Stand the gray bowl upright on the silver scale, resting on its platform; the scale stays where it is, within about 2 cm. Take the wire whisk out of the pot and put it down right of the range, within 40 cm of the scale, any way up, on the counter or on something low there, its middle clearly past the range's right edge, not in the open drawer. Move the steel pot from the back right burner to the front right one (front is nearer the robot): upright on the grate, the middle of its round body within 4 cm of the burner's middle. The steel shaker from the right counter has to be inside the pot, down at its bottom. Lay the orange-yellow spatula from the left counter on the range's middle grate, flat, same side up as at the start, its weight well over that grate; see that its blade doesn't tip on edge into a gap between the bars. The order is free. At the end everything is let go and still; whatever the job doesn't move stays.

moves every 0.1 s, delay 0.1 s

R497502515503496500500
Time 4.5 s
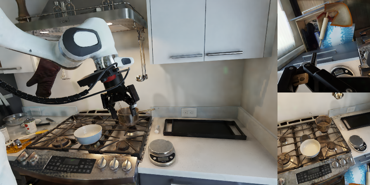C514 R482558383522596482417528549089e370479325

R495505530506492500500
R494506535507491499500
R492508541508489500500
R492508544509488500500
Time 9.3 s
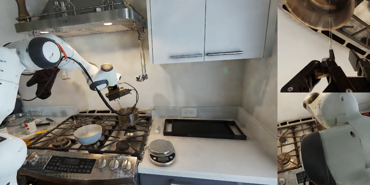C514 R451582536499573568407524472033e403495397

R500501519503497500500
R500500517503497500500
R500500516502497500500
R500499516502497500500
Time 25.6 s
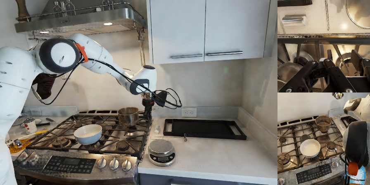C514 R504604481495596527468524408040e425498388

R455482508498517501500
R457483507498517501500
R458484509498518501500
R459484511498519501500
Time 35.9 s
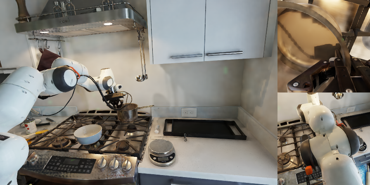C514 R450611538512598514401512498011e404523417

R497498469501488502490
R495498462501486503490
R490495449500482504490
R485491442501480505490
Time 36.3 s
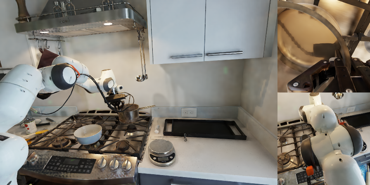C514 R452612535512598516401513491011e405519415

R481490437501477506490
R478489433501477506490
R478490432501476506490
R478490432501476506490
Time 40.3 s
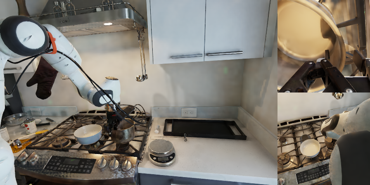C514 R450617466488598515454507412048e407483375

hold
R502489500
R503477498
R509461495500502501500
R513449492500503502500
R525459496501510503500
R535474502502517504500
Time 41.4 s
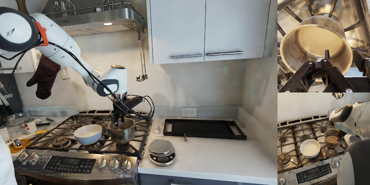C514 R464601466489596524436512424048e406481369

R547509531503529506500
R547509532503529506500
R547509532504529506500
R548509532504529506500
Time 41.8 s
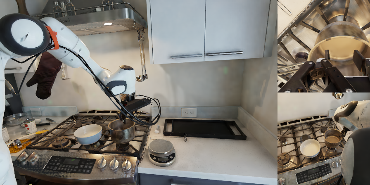C514 R476601472492595531417511445048e411484374

R548508531504529506500
R549508531503529506500
R549509531503529506500
R549509532504528506500
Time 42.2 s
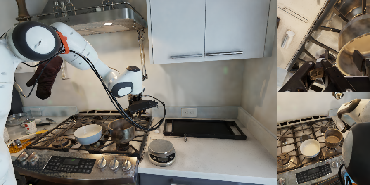C514 R488600479497592538405509471048e417488379

R548512533504528506500
R548514534504527506500
R546520536503524505500
R545525538502521504500
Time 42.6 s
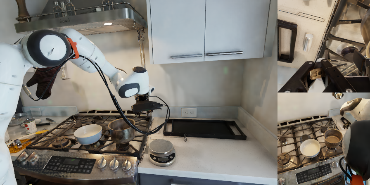C514 R501601486503590543400504497048e422493384

R542528539502518504500
R531525532501513502500
R526526530500509501500
R521525527499507501500
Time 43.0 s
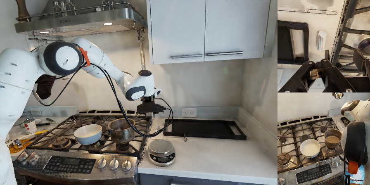C514 R511605493507589545401501513048e427501390

R519524526499506501500
R517523523499505501500
R514522520498503500500
R512521517
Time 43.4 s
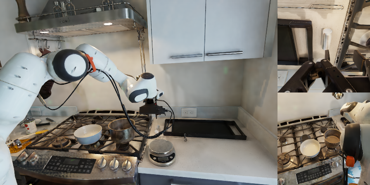C514 R515609498508588546402500517048e430507394

R510519515
R509519514
R508518513
R507519512497501501500
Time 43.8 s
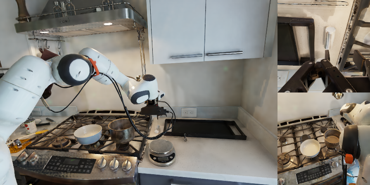C514 R517612501508588547402500518048e432511396

R506518511497501501500
R504516509497501501500
R503514507497501501500
R501512505497501501500
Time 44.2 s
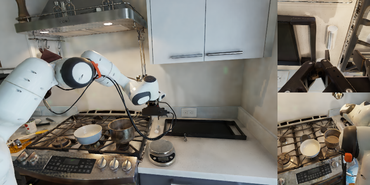C514 R518613503509588547402500518048e433513397

R501512505497501501500
R500512504497501501500
R500512504497501501500
R500511503497501501500
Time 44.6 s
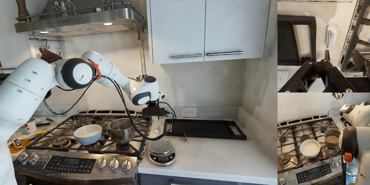C514 R519614503509588547402500519048e433514398

R501508502497500500500
R501504501
hold
hold
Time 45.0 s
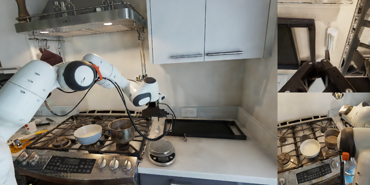C514 R519617504509589545402500519048e433517399

R500498498
R500499498
hold
hold
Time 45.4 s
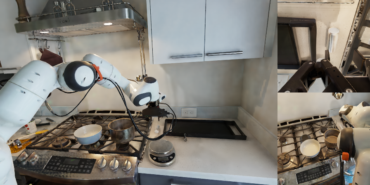C514 R519616504509589544402500519048e433517400

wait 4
R500508504
R501518509
R504530516
R506540524
R508543529
R509542531
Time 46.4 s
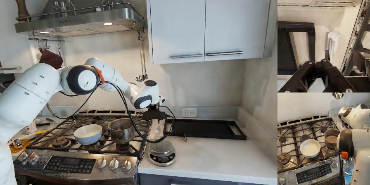C514 R519624506508590543402500518048e435522402

R510540531
R510534528
R509529526
R508525524
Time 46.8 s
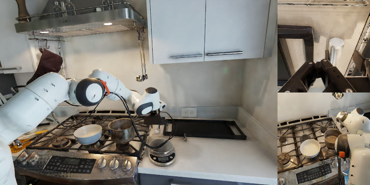C514 R520635511508590542402500518048e437535406

R507522522
R506520521
R505519519
R504516517
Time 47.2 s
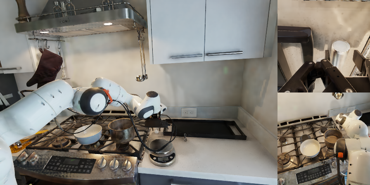C514 R521642515508590543402500518048e438544407

R504513515
R503508512
R503504510
R502502508
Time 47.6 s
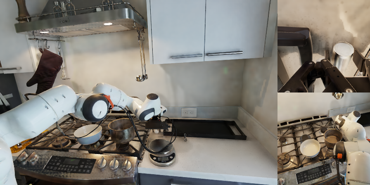C514 R522645517508590543402500518048e439551408

R502501506
R501501505501501500460
R501502505501501500460
R501503504501501500460
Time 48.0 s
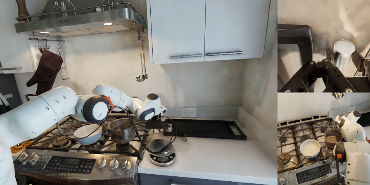C514 R522645518508590544402500519040e439552408

R501503503501500500465
R500502502500500500468
R499502500500500500468
R498492494500500500468
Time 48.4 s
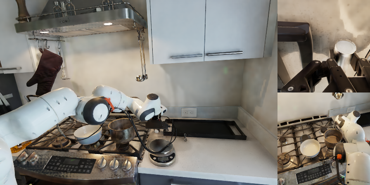C514 R523645519509589544402500519032e439554408

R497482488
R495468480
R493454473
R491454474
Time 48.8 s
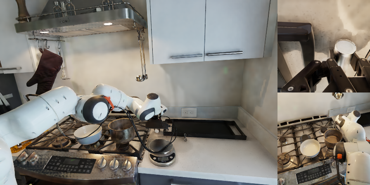C514 R523643518510589544402500520032e439551407

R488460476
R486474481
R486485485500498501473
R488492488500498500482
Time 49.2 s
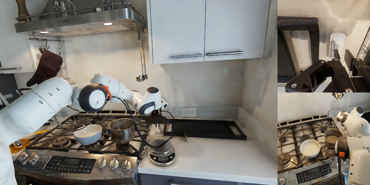C514 R524634514510590544402500521013e439539406

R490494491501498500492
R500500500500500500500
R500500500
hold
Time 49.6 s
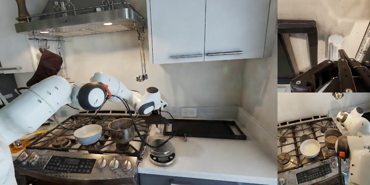C514 R523634514509590543402500521000e438538406

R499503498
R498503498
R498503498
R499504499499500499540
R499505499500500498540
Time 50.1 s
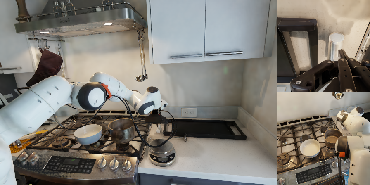C514 R523633514509590543402500521001e438538406

R499505500500499497540
R501505501500499496533
R501505501500499495524
R502505501500499494514
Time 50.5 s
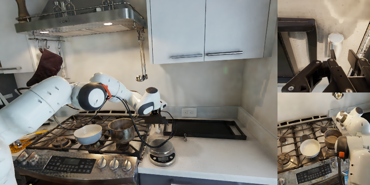C514 R523634514510589544402501521035e438538406

R503509502500499494505
R503512502499499494500
R505516503499499495500
R506518505499498496500
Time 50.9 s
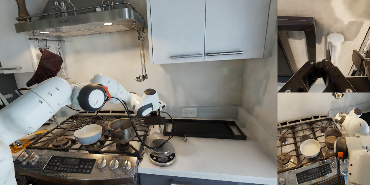C514 R522636516513589544402503521044e437540407

R508518507499499496500
R510518509499499496500
R510518510499499496500
R508518510
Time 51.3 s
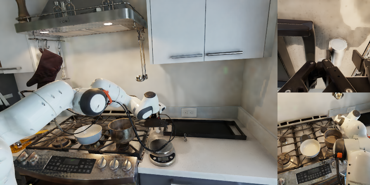C514 R523641517514589544402505520044e438545408

R507515509
R506512507
R506507505
R500500500500500500500
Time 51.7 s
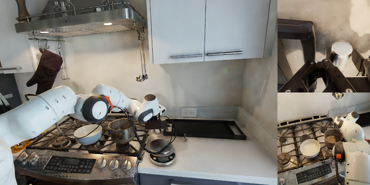C514 R524645519515588545402506519045e438552408

hold
hold
hold
R500500499500500500460
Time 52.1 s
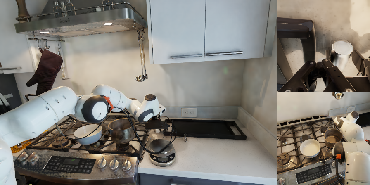C514 R524645520515588545402506519045e438552408

R501500499500500500460
R501500498500500500460
R501500498500500500468
R501500498500500500468
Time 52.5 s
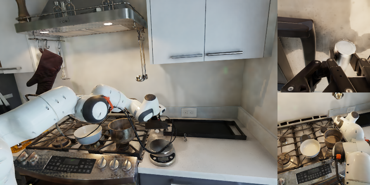C514 R524645520515588545402507519032e438552408

R501500498500500500468
R499492494
R498483489
R496473484
R492464482
